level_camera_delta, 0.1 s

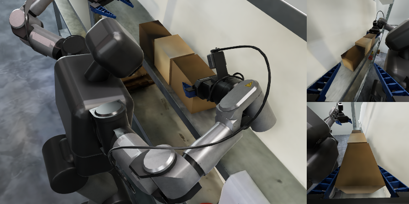R 143 671 862, -36 38 85, 92 0 39, 100. L -117 615 1217, 79 26 -55, -57 0 -82, 100. Camera 1163, 0 66 75, 100 0 0

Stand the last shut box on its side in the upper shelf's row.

R500478500500500500501 L500500500500500500501
